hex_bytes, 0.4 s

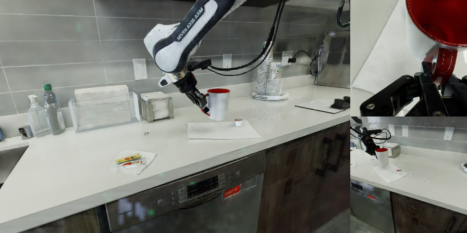R 108 204 707, 53 82 20, 34 1 -94, 12. Camera 314, -1 31 95, 100 5 0

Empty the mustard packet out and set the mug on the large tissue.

8037F67FC800800800FFF
